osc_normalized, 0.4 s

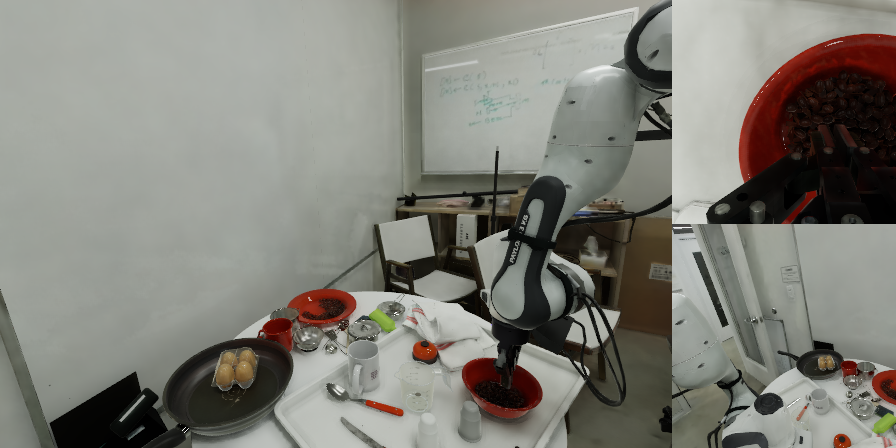R 462 -176 55, 0 1 -100, 20 98 1, 8. Camera 422 545 606, 53 -81 -24, -84 -54 -6

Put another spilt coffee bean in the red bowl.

[0.000, -0.001, -0.045, -0.008, 0.003, -0.009, 0.99]
